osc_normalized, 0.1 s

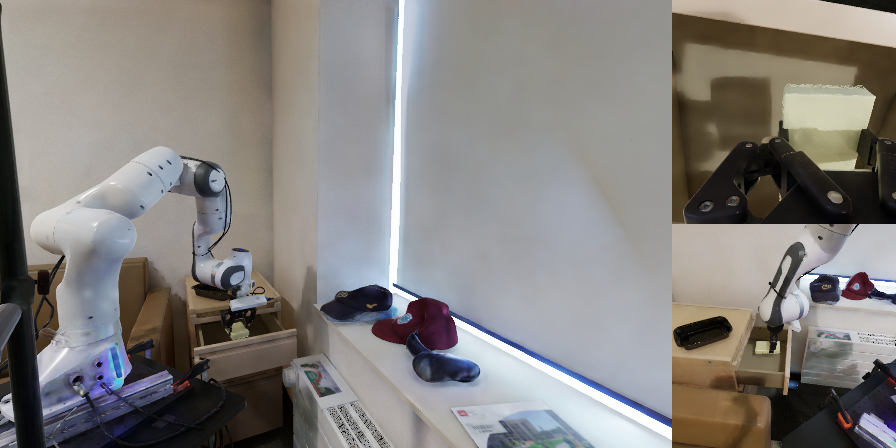R 572 114 -76, 5 11 -99, -87 49 1, 57. Camera -377 -814 531, 88 45 -13, 46 -89 1

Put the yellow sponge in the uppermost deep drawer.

[-0.002, -0.001, -0.112, 0.002, 0.001, -0.007, 0.60]
